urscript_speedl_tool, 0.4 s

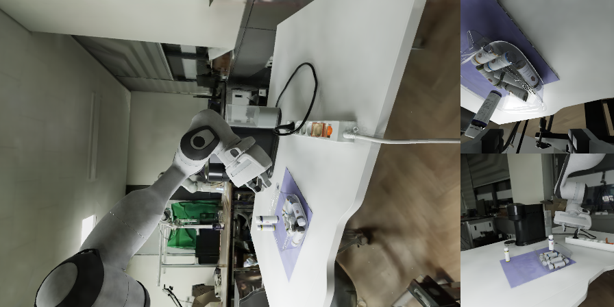R -652 172 139, -12 66 -74, 97 24 5, 52. Camera 315, -93 11 34, 12 99 0

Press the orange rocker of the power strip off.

speedl(in_tool([-0.016, 0.111, -0.036, -0.22, 0.47, -0.48]), a=5)
rq_move(81)
